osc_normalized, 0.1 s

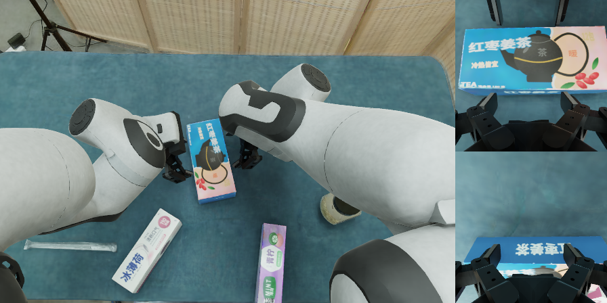R 558 -44 47, -9 43 -90, -98 -22 -1, 81. L 529 78 51, 11 -44 -89, -97 -23 0, 83. Camera 240 -29 852, 36 0 -93, 2 -100 1

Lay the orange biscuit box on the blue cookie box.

[0.009, -0.074, 0.042, 0.000, 0.000, 0.000, -0.92, 0.014, -0.041, 0.051, 0.005, 0.002, -0.014, -0.96]
